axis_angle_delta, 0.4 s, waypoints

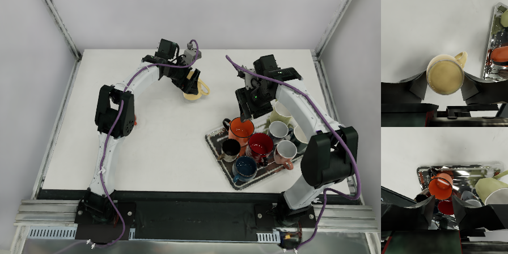R 314 -187 143, 26 28 -92, 40 -90 -16, 50. L 505 21 69, 27 -68 -68, -80 -56 24, 80. Camera -182 -6 940, 49 3 -87, 2 -100 -2

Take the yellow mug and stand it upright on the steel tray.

right position: -0.2 4.2 1.8; rotation: 0.93 -0.22 -0.28 24.1; gripper: 5.0
left position: -2.5 -1.1 5.2; rotation: -0.93 0.33 0.15 22.0; gripper: 3.8
